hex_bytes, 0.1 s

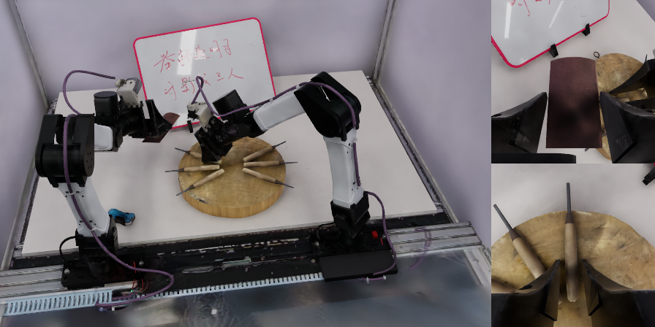R -112 976 1056, -69 65 32, 42 1 91, 29. L -245 892 1092, 54 28 79, 83 -36 -43, 66. Camera 1041, 0 69 72, 100 0 0

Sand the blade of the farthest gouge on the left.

7E97FB80C8077F480EABD800800800800800800743
